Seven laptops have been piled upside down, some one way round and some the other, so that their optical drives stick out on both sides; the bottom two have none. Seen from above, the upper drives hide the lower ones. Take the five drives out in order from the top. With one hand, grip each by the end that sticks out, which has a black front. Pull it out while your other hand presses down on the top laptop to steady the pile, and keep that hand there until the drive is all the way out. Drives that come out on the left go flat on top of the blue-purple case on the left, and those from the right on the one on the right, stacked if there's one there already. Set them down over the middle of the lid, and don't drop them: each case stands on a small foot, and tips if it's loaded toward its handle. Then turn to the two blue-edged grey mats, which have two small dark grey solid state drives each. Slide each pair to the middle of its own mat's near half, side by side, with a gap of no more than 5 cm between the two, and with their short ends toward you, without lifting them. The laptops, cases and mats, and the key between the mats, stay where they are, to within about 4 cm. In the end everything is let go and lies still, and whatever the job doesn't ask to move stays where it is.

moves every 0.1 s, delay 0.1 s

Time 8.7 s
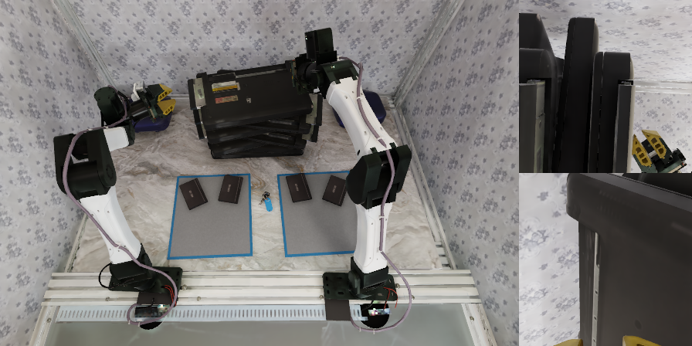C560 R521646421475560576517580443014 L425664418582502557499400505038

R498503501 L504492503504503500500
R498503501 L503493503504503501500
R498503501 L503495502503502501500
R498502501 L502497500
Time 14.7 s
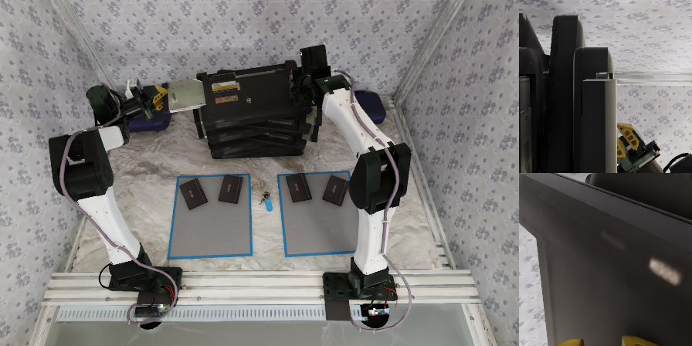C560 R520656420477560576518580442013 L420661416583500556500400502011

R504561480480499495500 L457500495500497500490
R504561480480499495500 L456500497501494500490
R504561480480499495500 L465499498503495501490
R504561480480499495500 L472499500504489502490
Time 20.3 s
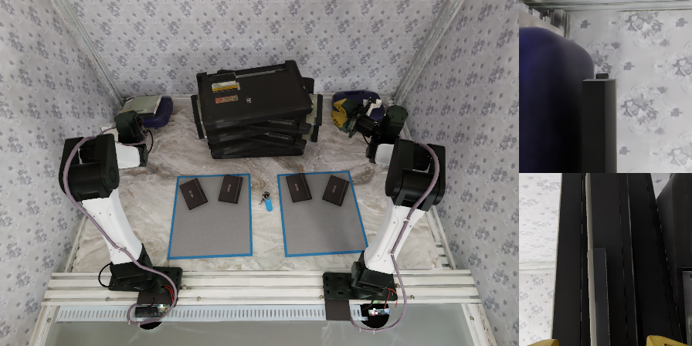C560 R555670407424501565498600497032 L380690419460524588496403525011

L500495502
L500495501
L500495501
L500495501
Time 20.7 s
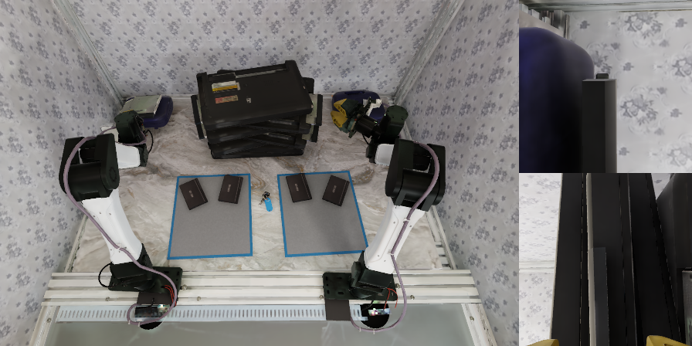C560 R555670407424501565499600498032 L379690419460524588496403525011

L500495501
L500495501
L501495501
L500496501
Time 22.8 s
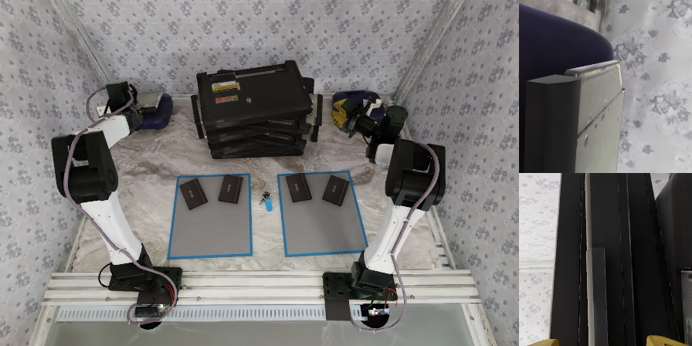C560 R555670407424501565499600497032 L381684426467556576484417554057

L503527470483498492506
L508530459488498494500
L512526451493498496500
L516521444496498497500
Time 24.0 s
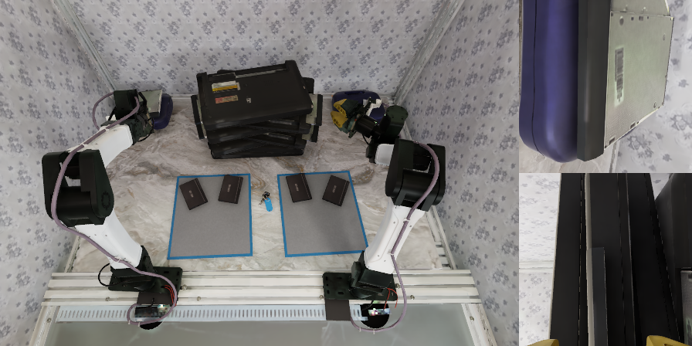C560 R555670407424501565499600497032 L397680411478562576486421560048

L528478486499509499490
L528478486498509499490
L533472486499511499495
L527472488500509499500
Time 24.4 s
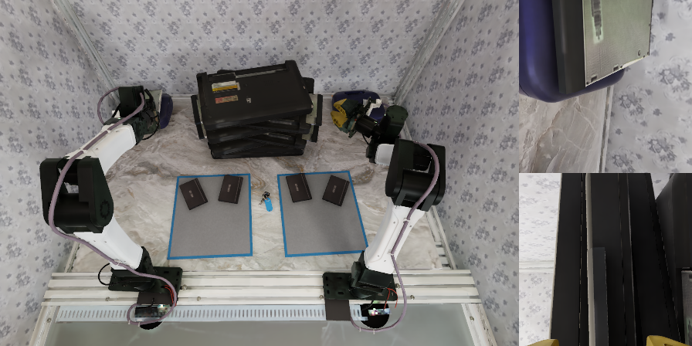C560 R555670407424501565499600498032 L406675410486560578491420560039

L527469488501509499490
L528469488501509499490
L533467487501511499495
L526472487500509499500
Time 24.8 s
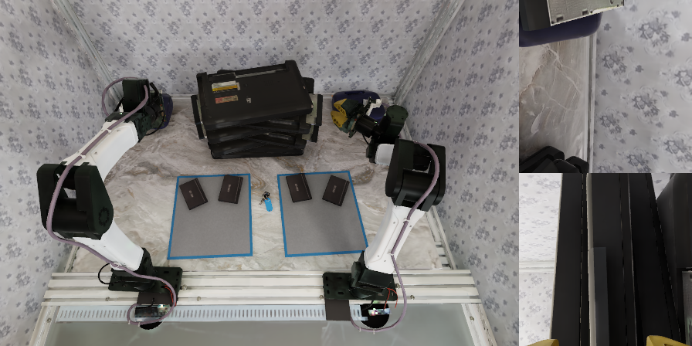C560 R555670407424501565499600498032 L415666410494558581496418558029

L526472487500509499491
L527472486500509500491
L534469486500511500495
L527474486500509499500
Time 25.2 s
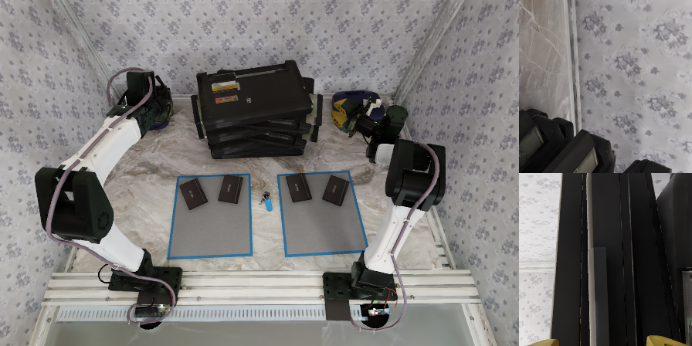C560 R555670407424501565499600498032 L425659410501556583501417556021

L528475487500510499493
L530479487499510500493
L538478488498512501500
L531484489498510500500
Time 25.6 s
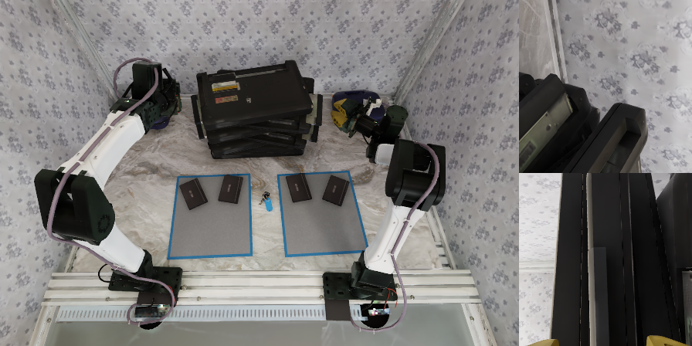C560 R555670407424501565499600498032 L435651409510553584506415553014

L531493492495510501500
L533505494492509502500
L540508496491511503500
L533512495492509503500
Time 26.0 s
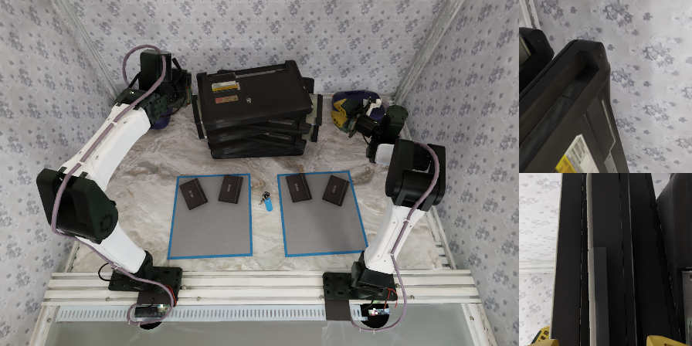C560 R555670407424501565499600498033 L446643409519551584510414550014

L532516495491509503500
L533517496490509504500
L539515499490510504500
L532516496491509503500
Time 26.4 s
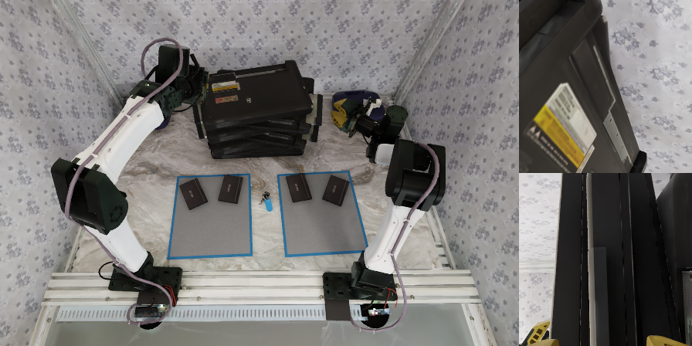C560 R555670407424501565499600498033 L458643411525553581516415551014

L531519495490509504500
L532520495490509504500
L536518498490510504500
R488499499500497500500 L528527495490508504500
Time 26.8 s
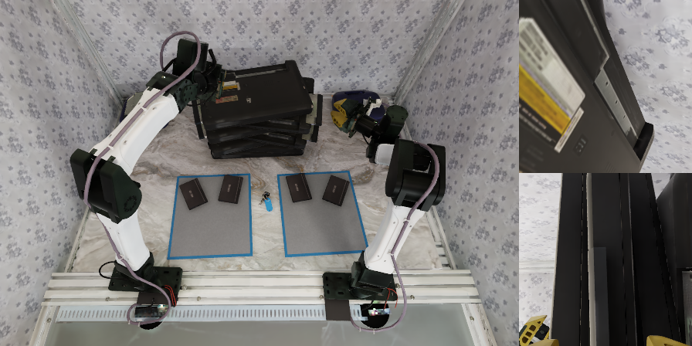C560 R555670407424501565499600498033 L470644413532556577522417551014

R477497498500495500500 L515534492491506504500
R468497496500493500500 L502536491492503504500
R461498495500491500500 L499536492493502503500
R466499496500492501500 L498532494494501502500
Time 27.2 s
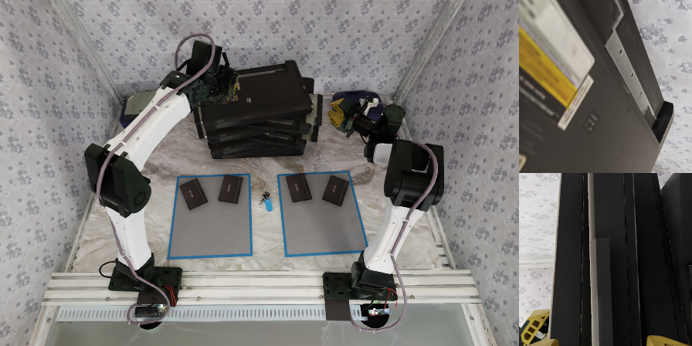C560 R551669406422501563499600498033 L476649412535560572527420554014

R475501497499494501500 L498525496497501501500
R486501498499497501500 L497527494496501501500
R491501499 L496532491494501502500
R492501499 L496525491494501502500
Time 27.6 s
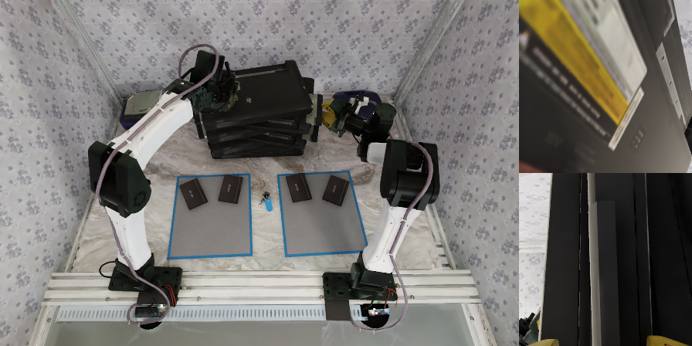C560 R545669405419501559499600498033 L476656412534562571528421555014

R492501499 L494532487490501504500
R492501499 L493539484488501506500
R493501499 L492544483486501506500
R496501500 L491547482485501507500
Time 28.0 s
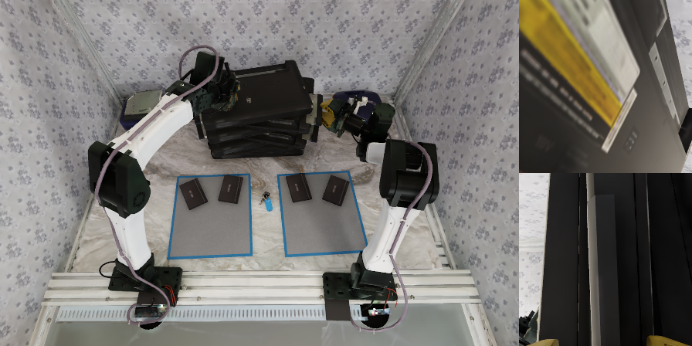C560 R543669405419501558499600497033 L477656413535560572527420553014

L490550481484500508500
L491553480483501508500
L489556479482500508500
L488558479481500509500
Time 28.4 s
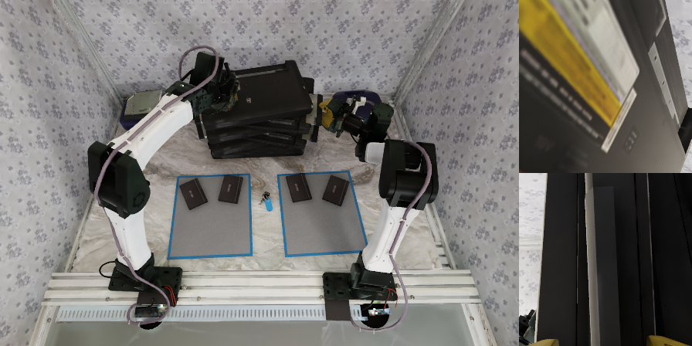C560 R543669405418501558499600497033 L477656413535560572527420553014

L488561477480500510500
L488562477480500510500
R500501500501500499468 L488562478480500510500
R500501500500500499468 L488562478480500510500
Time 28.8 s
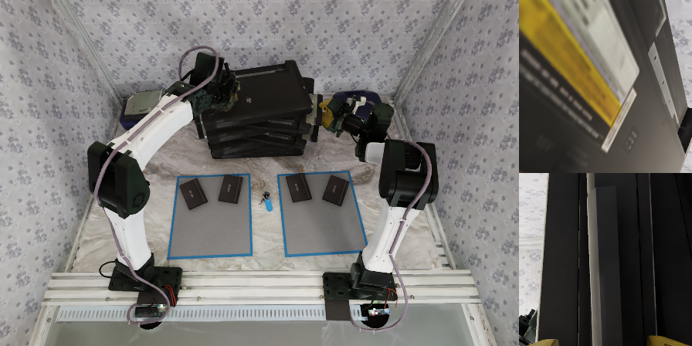C560 R543668405418501558499600497023 L477656413535560572527420553013

R500502500500500500488 L488562478480500510500
R500501500500500500490 L488562478479500510500
R500501500500500500490 L488562478480500510500
R500501500500500500490 L488561478480500510500
L488562478480500510500
L488561478480500510500
L488562477479500510500
L488561478479500509500
L488561478480500509500
L488561478480500509500
L488562477480500510500
L488561477480500510500
R509501499 L488561478480500510500
R518500498 L488562478479500510500
R532500495 L488561477479500510500
R544500493 L488561478480500510500
R550500492 L488560478480500509500
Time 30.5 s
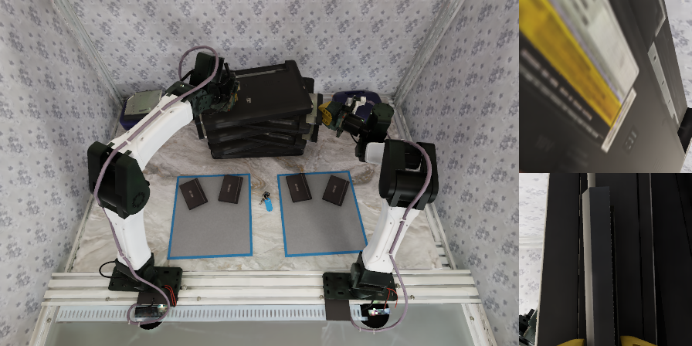C560 R543668405418500558499600498011 L477656413535560572527420553013

R562500490 L488561478480500509500
R568500492 L487561478480500510500
R558500495 L488560479480500510500
R552500497 L488559479480500510500
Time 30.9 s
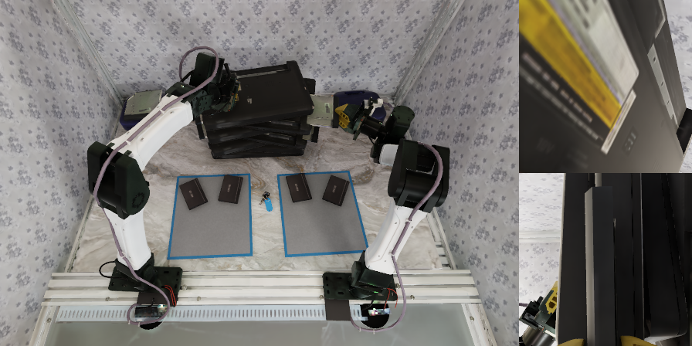C560 R558668401418500557499600499011 L477656412536559572527419553013

R545501497 L488559478480500510500
R539501497 L488559478480500510500
R544502498499505501490 L488560478480500510500
R547502500499511501490 L488560479480500510500
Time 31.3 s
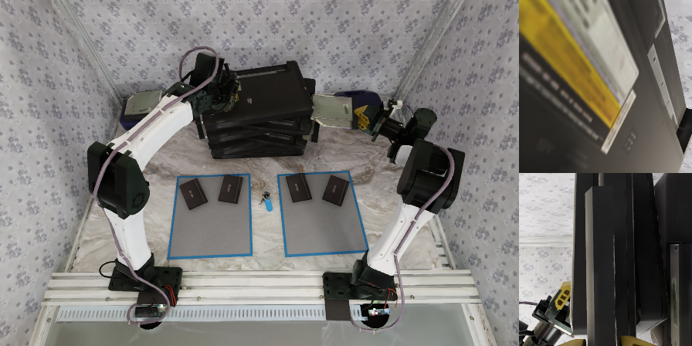C560 R571668400418500558499600499011 L477656412536559572527419553013

R538501502499511500490 L488560478480500510500
R529503508499516501490 L488560479480500510500
R522504515499521501490 L488559478480500510500
R520506520498527501490 L488560478480500510500
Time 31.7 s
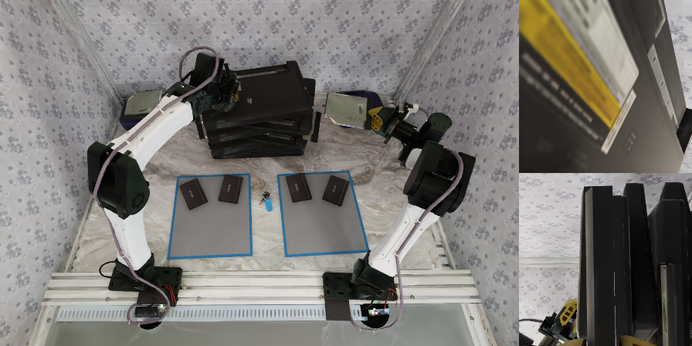C560 R581668400425500566498600499011 L477656412536559572527419553013

R519503522499530500490 L488560478480500510500
R517498524501531498490 L488560479480500510500
R515491524503532497490 L488560479480500510500
R515487521504530496490 L489545481482500509500
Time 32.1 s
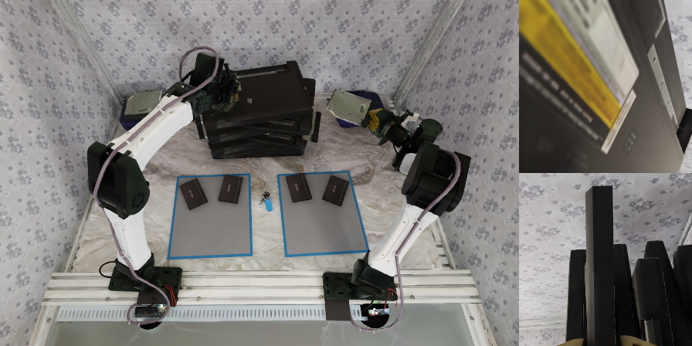C560 R584674405444502583495600494011 L477656412536559572527419553013

R517485518504528495490 L490530483484500508500
R518483516505526495490 L492515485486500507500
R518483514505525494490 L493501487489500505500
R517483513505524495490 L495487491493500503500
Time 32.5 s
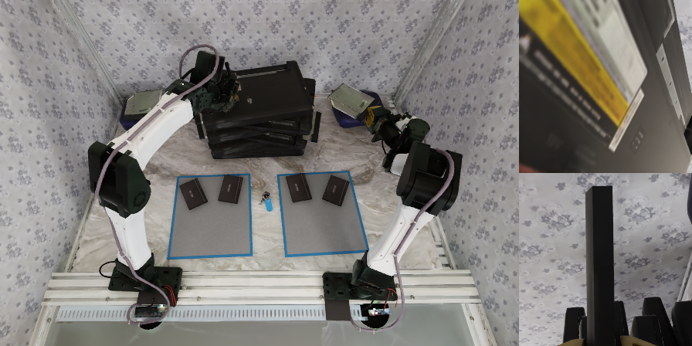C560 R586676411464505593494600493011 L477656411535563569529422556013

R515482512505523495490 L497472495498500501500
R516481513506525495490 L488463500503501497500
R517482513505526495490 L476464502506503496500
R516481511505523495490 L472474501504503496500
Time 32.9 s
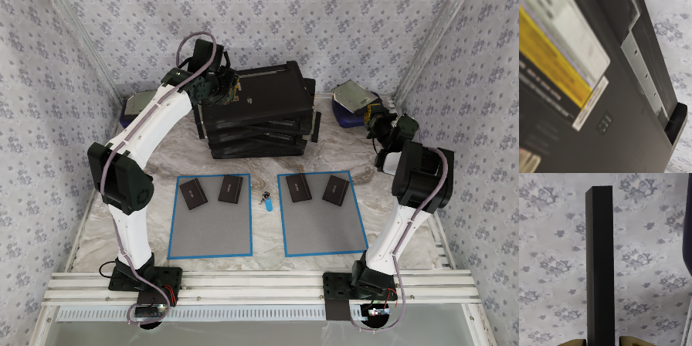C560 R587677415483506598494600493011 L476649412535563569529422556013

R517482510505523495490 L463473501507505495507
R519483510505523495490 L460471499509507493507
R519484512505524495490 L458467498512509491500
R517484511504520495490 L457462500514509490506
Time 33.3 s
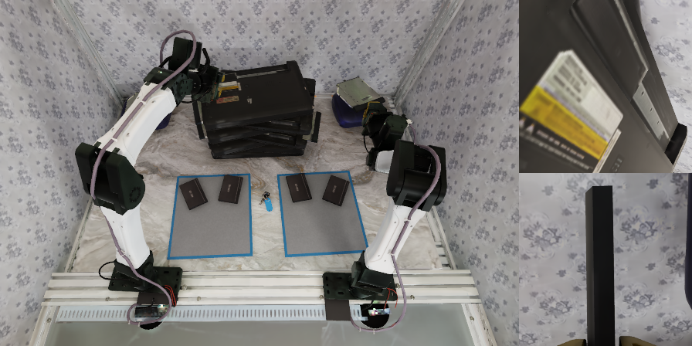C560 R589678418502506600495600494011 L464650415538562568528422556019

R516486511504517495490 L460460501516510490506
R516491509502514495490 L463461500516511490500
R515496508501513496490 L464464499517512490507
R512500509500512496490 L464466498517513490507
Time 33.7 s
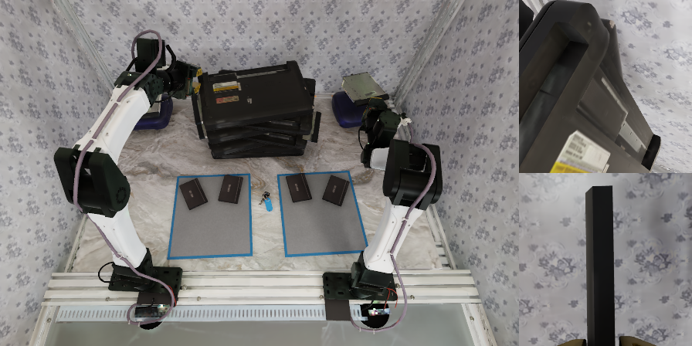C560 R591675420515504599496600497011 L448647418546553571523416549027

R510501509499511496490 L464467497517513491500
R509503509498510496490 L469475497519514490505
R509505508497510496490 L474487496520515489500
R509507508496509496490 L480495494519515490500
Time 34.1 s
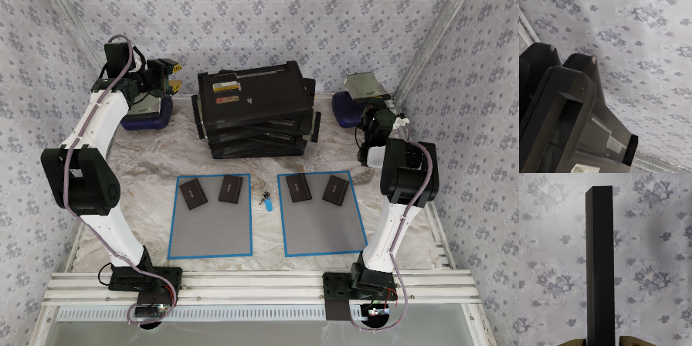C560 R591675422523504597498600497011 L434647420555541572517409539035

R509512507494508496490 L491500494519514491500
R508514506493507496490 L499505495520514492500
R507515506492507495490 L504517496518513492500
R506516505492505495490 L505525497516512491500
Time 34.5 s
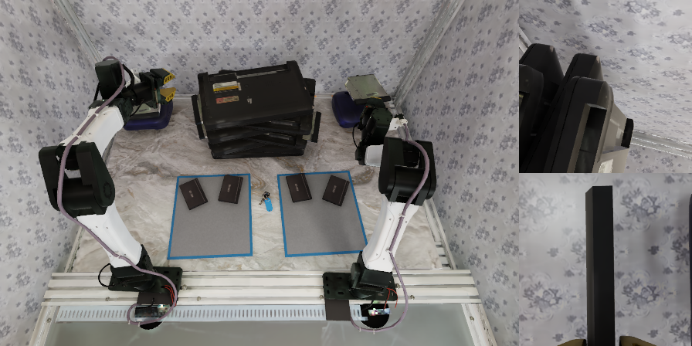C560 R592678423528507596499600493011 L429654419566527570513404525036

R506517505492504495490 L503529499514510491500
R506516505492504495490 L502525498514509492500
R506513505493504495490 L501510497512507494500
R505510505494503495490 L500504496512506495500
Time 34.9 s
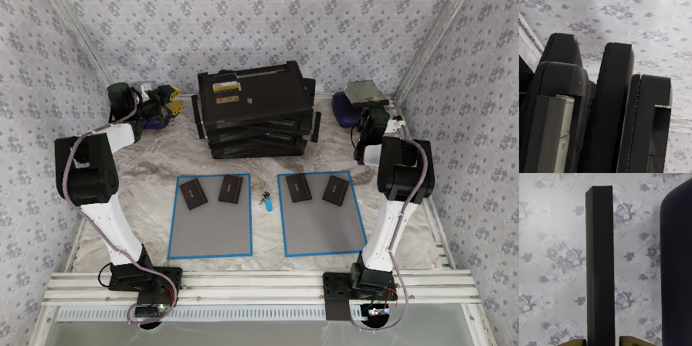C560 R593683423530513594501599487011 L431669420573516566507402517036

R504509504495502496490 L499501496511505495500
R504508504495502496490 L499507496509505495500
R504508505495502496490 L499511495505504496500
R504508505495502496490 L498510495504504496500
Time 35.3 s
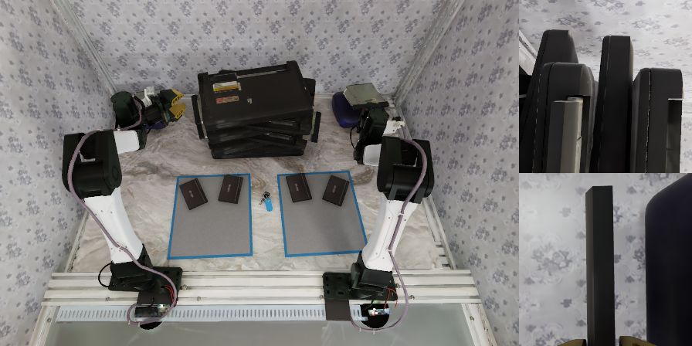C560 R593685423531515594502599483011 L432672420576508565504400508036

R504507505496502496490 L498505495504503497500
R504506504496502497490 L497504495504503497500
R504506504496503497491 L497506495502502497500
R504505504497502497491 L497508495502502497500
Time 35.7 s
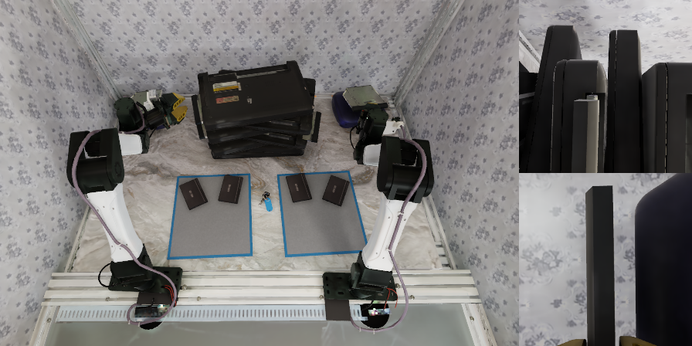C560 R593686423531518593503598481011 L432675420578503563502400503036

R504504505497502496490 L497509495501502498500
R504503505497502496491 L496506496
R504503505498502497491 L496503496
R504502505498502497491 L496501496
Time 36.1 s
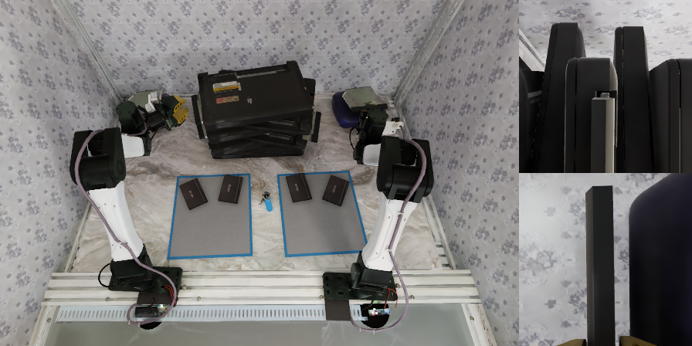C560 R593687423531519593503598479011 L432677420578502562501400502036

R504502504498502497490 L496501496
R503502503498502497490 L496502496
R502501501 L496502496
L496502497
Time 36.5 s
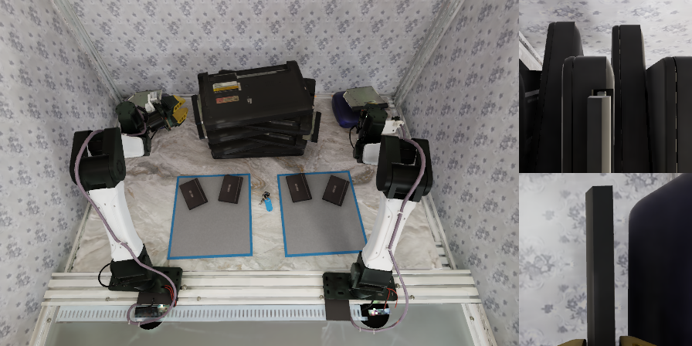C560 R594687424533519593505597478011 L432677419579501562501400501036

L498502498
hold
hold
hold
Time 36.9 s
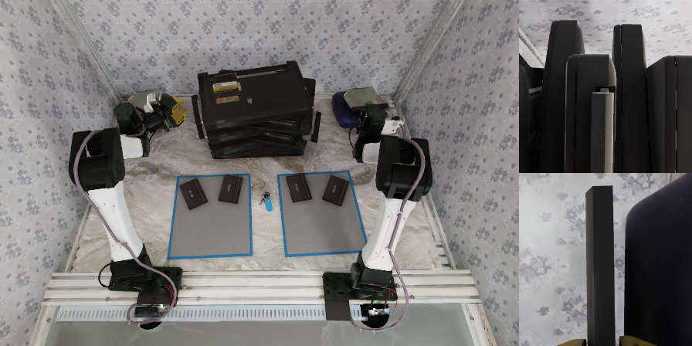C560 R594688424534520592506597477011 L431677419579501562500400502036

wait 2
R500502499495500503514
R500504497489500505508
R500504497484500507514
R500506494479500509506
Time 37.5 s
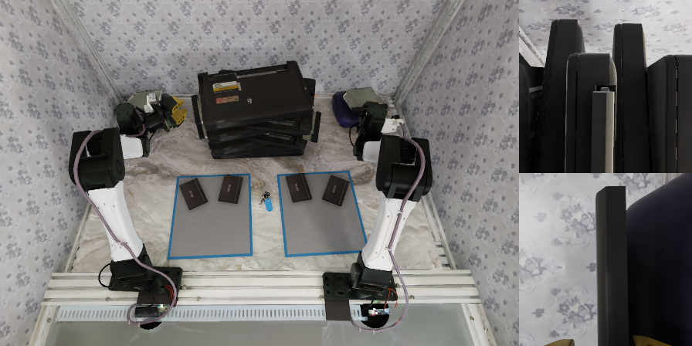C560 R594688425533523591505596474021 L431677418579501561500400502036

R499505492475500510515
R499507491474500512511
R499507489474500512518
R498508487474500512513
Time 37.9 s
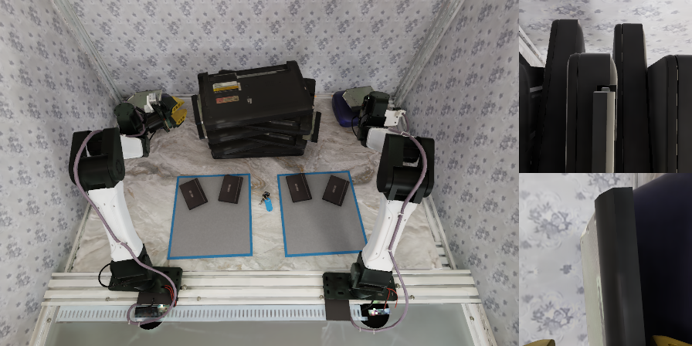C560 R594687427532542585501590456038 L431677418579501561500400502036

R497507485477500512519
R496510484479500511513
R494518478482500510512
R494523473485500509506
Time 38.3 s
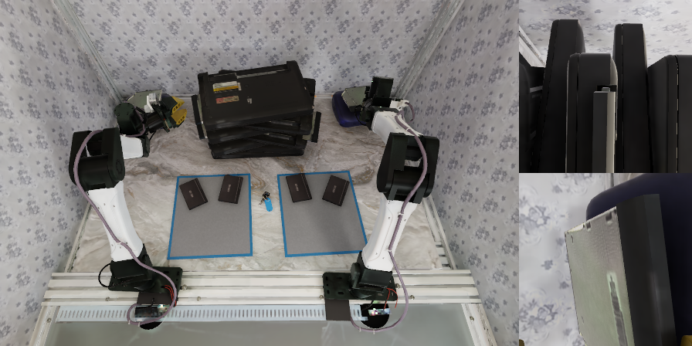C560 R593684428529557577497581442061 L431677418579501561500400502036

R490527462490501507500
R487524453495501506500
R485516447499501505500
R482479466507498504489
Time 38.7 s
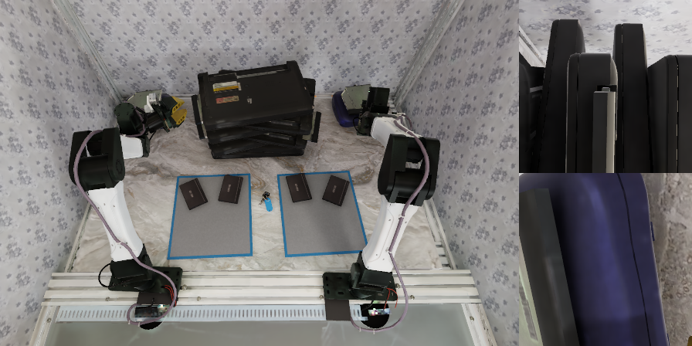C560 R591697416527569567494571430065 L431677418579501561500400502036

R476450486513495504489
R472436497515493504494
R476450497511494504500
R475461492507493505488
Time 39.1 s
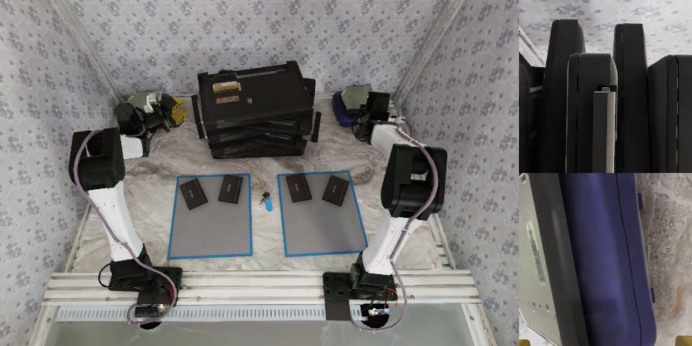C560 R586687411524564573496576435055 L431677418579501561500400502036

R474466489504492506488
R470461486504490506493
R474464486504492505500
R474460487504491505488
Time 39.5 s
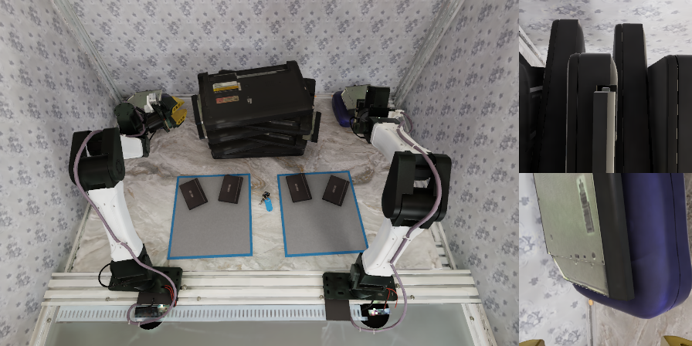C560 R580678410518561578498579439043 L431677418579501561500400502036

R473460487503491505488
R469456486503489505493
R474460487504491504500
R473458487504490504488
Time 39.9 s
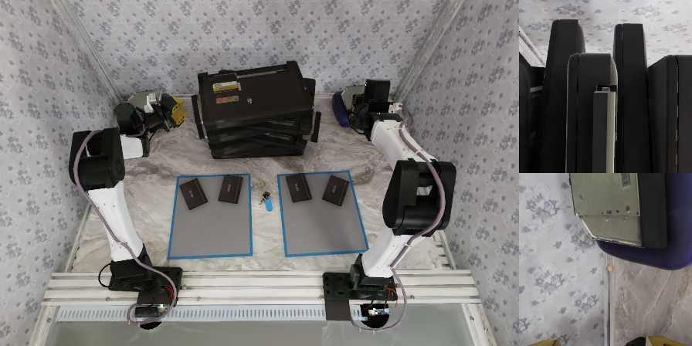C560 R573669409511558580501581441032 L431677418579501561500400502036

R471459486503490504489
R467456486503489504494
R472462486503490503500
R469464489502490503492
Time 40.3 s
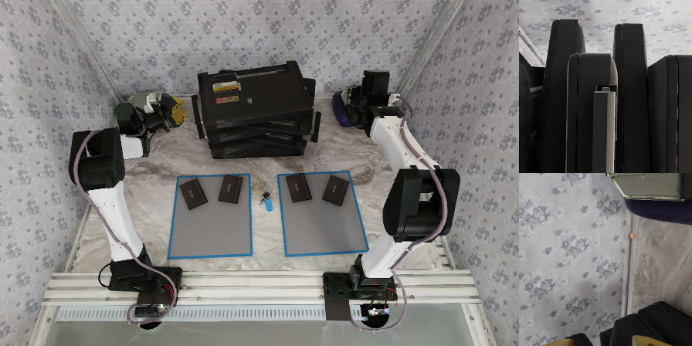C560 R567661409505556582503582444021 L431677418579501561500400502036

R465468491500489503492
R458468493500488503495
R467478493499490503500
R466492496496491502500
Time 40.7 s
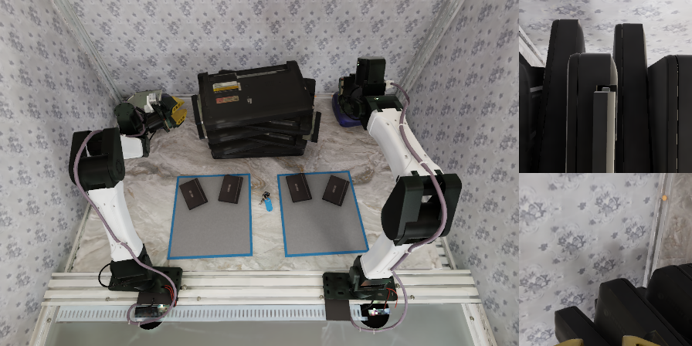C560 R555648409496552585507585448013 L431677418579501561500400502036

R465502501493492502500
R457504506492491502500
R467508503493493502500
R469512503492494501500
